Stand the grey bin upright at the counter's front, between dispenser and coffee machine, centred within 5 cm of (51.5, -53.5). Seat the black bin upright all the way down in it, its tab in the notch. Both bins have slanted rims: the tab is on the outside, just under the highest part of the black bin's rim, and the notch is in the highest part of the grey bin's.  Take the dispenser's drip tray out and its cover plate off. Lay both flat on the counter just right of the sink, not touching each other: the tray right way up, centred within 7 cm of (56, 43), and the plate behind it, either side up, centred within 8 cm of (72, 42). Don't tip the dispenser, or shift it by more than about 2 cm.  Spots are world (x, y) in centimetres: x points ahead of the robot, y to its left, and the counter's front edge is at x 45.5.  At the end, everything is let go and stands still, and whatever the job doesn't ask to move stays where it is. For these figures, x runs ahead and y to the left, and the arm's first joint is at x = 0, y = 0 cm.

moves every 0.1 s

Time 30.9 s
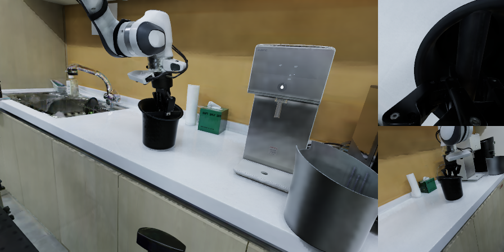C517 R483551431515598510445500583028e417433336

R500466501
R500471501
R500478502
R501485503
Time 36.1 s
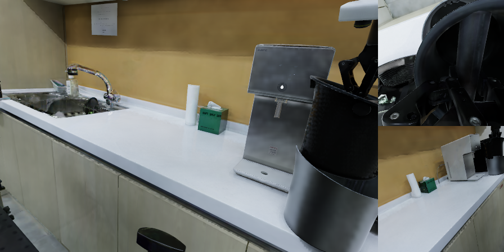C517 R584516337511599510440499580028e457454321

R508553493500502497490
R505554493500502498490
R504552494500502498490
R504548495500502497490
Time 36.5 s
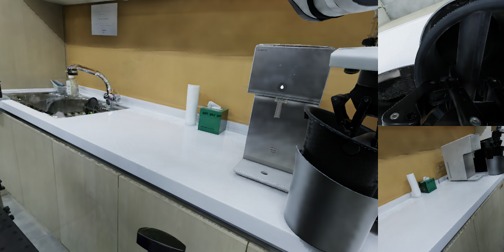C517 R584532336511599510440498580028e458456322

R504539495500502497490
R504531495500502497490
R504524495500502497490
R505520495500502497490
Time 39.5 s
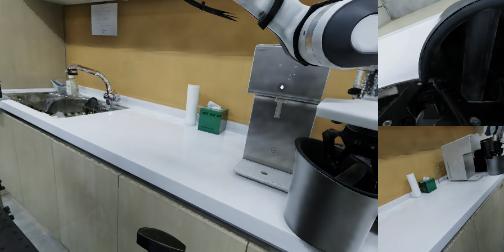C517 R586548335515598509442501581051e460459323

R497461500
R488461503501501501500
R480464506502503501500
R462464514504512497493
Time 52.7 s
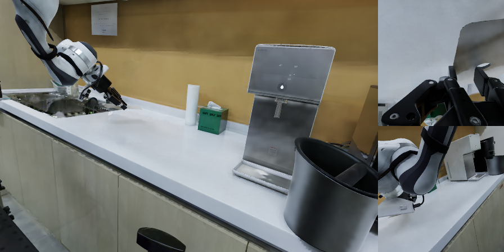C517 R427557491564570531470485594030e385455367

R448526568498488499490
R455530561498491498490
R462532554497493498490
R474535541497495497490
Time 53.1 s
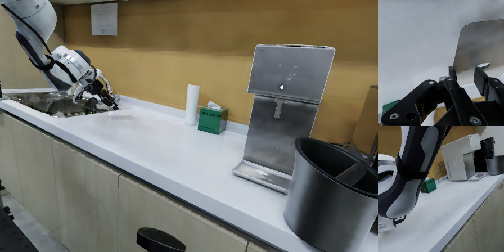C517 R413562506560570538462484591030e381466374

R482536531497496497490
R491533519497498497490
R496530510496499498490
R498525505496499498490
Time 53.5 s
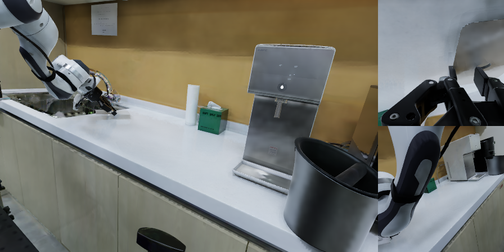C517 R409571513560570540460484590030e380477379

R499522502496499498490
R498516501496499499490
R497512500497499499490
R496508500497499499514
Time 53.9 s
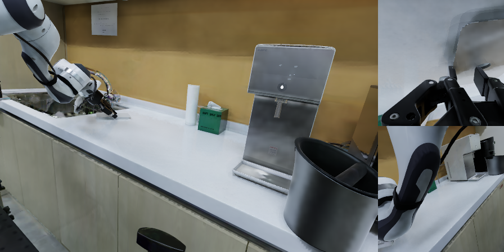C517 R409575513560570539459484590030e381481380

R496507499497499499509
R496507499497499499509
R496507498497500499500
R497507498497500499500
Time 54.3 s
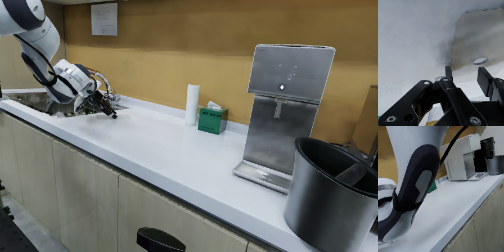C517 R409575514560570539459484590039e381481380

R498505498497500498500
R498503498
R498503498
R498502498
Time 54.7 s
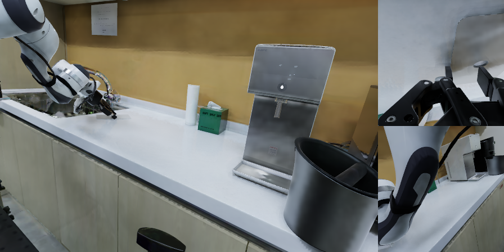C517 R409576514561570538459487590039e380483381

R499502498
R500502499
R501502499
R501502499
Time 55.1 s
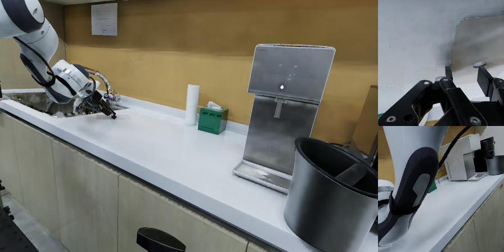C517 R408576513561570538459487590039e380483381

R501502499
R501502499
R501502499
R501502499
R501502499
R501493499
R501483498
R509471491
R516459485500501500500
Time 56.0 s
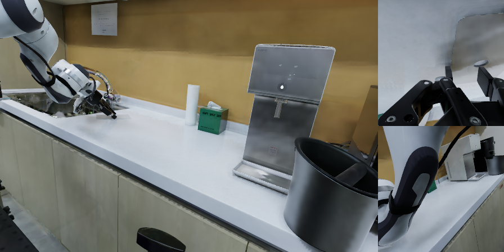C517 R409575513561570537460487591039e380481380

R533451469499503500500
R546447454499504500500
R555452440499505501500
R557459431499505501500
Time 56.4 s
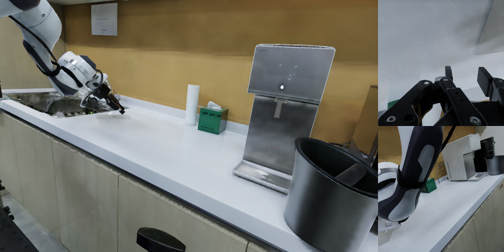C517 R424565504565569532466489593039e383470376

R555467424500506501500
R552473420500507501500
R547478418501508502500
R543481417501509502500
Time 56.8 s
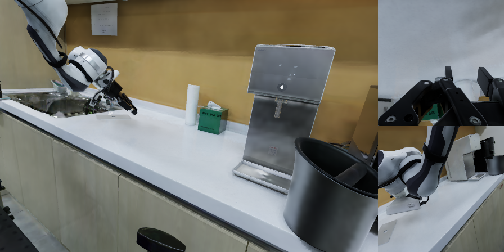C517 R445560484569569523476492597039e387456368

R540483417501510502500
R539484417502510502500
R539486419502511502500
R541487421502511502500
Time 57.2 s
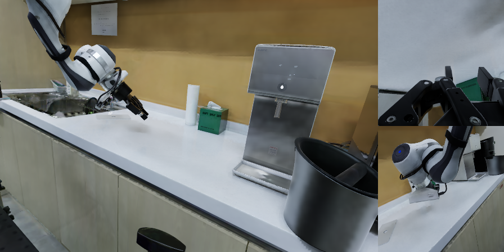C517 R462559461571569511490495599039e390447361

R543488425502512502500
R546490428502512502500
R549491431502513502500
R553492434502513502500
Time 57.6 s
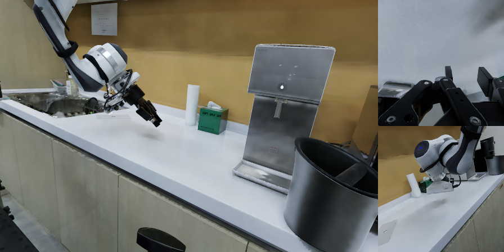C517 R479559440572569498506497600039e395442356

R555492437502514502500
R556493439502514501500
R556495441502514501500
R556497443502514501500
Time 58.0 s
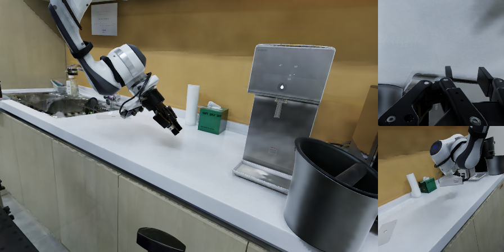C517 R499559421571569484523498597039e402441354

R557499445502513502500
R559501447502513502500
R561503449502512502500
R564505453501511502500
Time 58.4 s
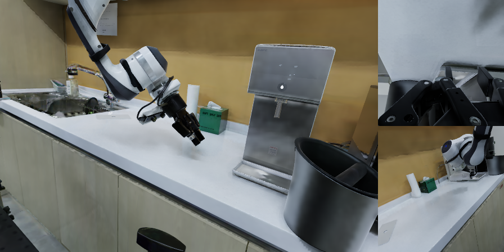C517 R516560404567570474538499592039e409442354

R567506456501509501500
R570506457501508501500
R571508458501506501500
R571509459500505500500
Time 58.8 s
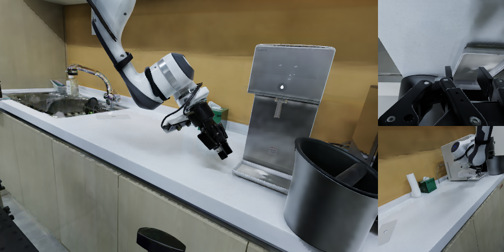C517 R535562387561570464550500587039e419446356

R566509465501504500500
R560510471501502500500
R549511481
R540511487501499500500
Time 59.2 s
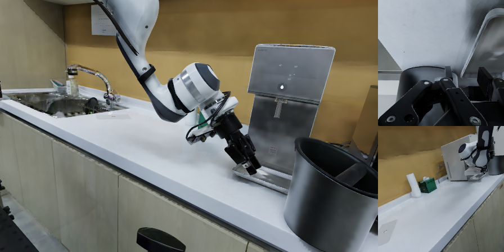C517 R555566373559570459556501583039e430454357

R527512496
R518511503
R511511508502497501500
R507510510502497501500
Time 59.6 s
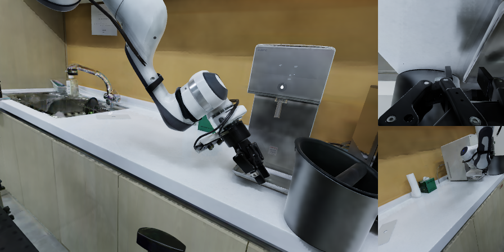C517 R559570370558570458557502582039e434458359

R506505509503497501500
R506501508503497500500
R504500507503497501500
R504500507503497501500
R503500507503497501500
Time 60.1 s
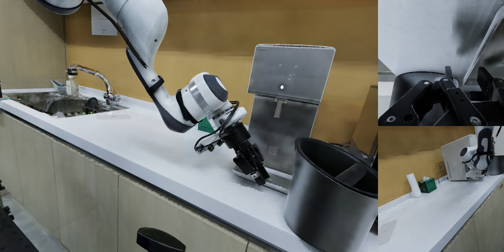C517 R560571371559570458557501582039e434459359

R503500507503497501500
R503500506502497501500
R501500504
R499500503
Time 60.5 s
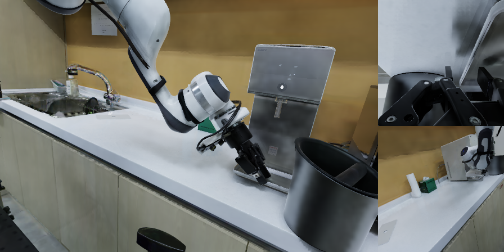C517 R561571372559570461556500583039e435460359

R497500502
R497500501
R497500501
R497500501
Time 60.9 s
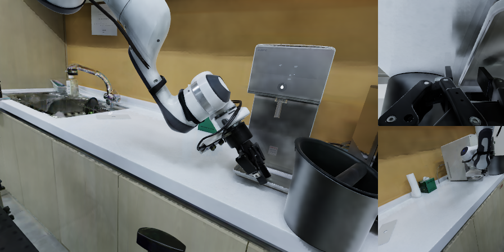C517 R561571372559571461555500583039e436460358

R497500501
R497500500
R497500499
R497500498
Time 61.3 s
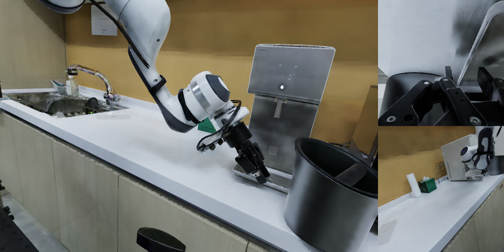C517 R561571373559571462554500584039e436459358

R498500498
R498500498
R498500498
R498500498
R499500498
R499500498
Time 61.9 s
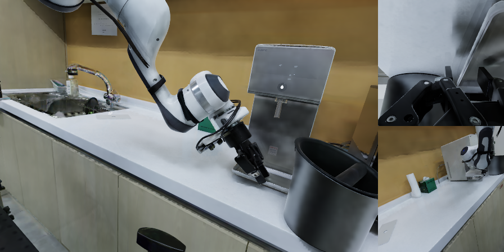C517 R561571373559571462554500584039e435459358

hold
hold
R500500498500501499461
R500500499500501499461
R500500499500501499463
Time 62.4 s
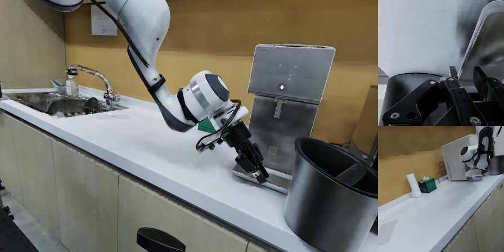C517 R561571373559571462554500584024e435459358

R500501498500501499473
R500501498499501500481
R500501499499500500490
R499496499
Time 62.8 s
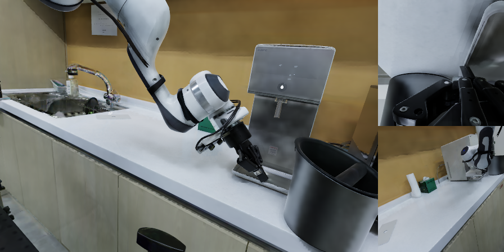C517 R560571372559571462555500584002e435458358

R497492498
R494487498
R493482498
R493478499
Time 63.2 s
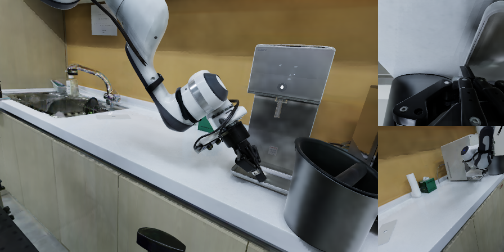C517 R559571372558571462555500584002e434457357

R495474500
R499475500
R501478499
R503481498
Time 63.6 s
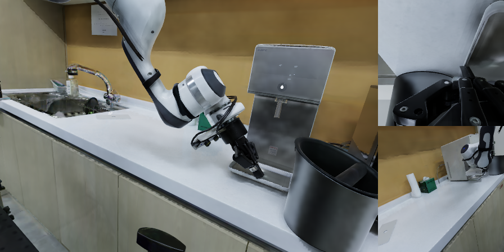C517 R557569372558572462554500584002e433455356

R504483498
R504484498
R505484499
R504485500
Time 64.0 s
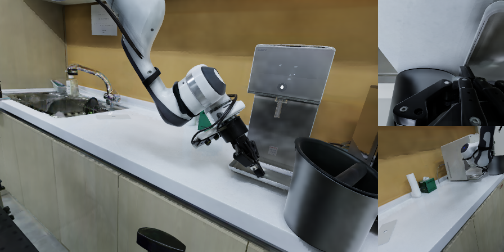C517 R557567372559571462555500584002e432454356

R503489501
R503494501
R502498501
R502501500
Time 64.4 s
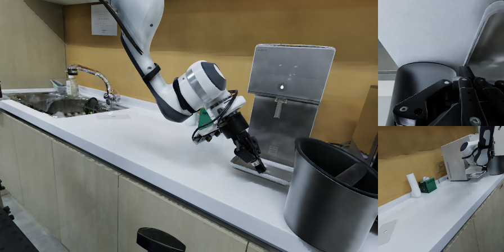C517 R557564372559571461555500584002e432453355

R502502500
R502502501
R502502501
R502502501
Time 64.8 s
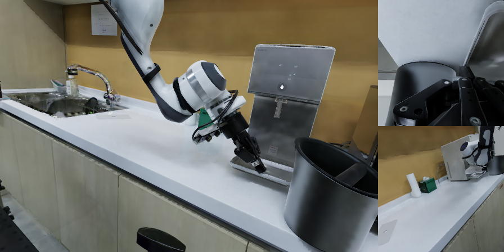C517 R557564372559571461555500584002e432453355

R502502501
R502502501
R502502500
R502502500
R492500503
R483497506
R461492513500498500499
R441488517501497500499
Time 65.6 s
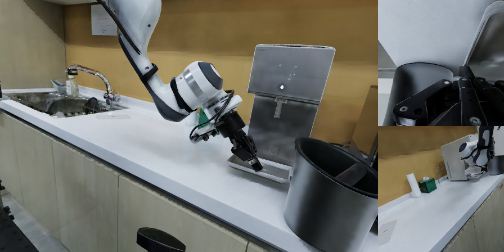C517 R554564375560570462552502585002e429452356

R422483522502497500499
R409480523503496501499
R404479526503494502499
R403479527503493502499
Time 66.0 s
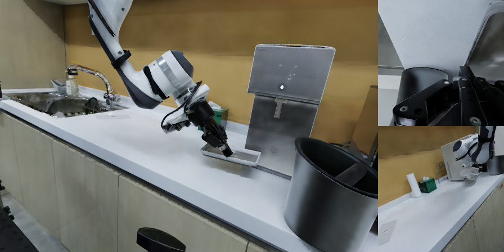C517 R533559385564568465546503589002e416444354

R406481530504492503499
R410482533504491503499
R415484537504489503499
R418486541503488503499
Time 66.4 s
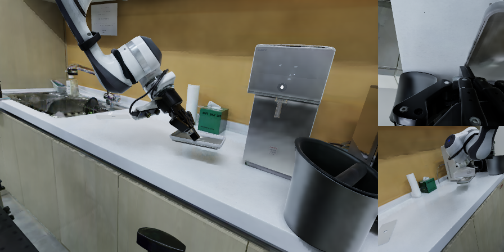C517 R509554398567569473535503594002e406435345

R419489544503487503499
R421490546502486503499
R422492546502485502499
R423493546502484502499
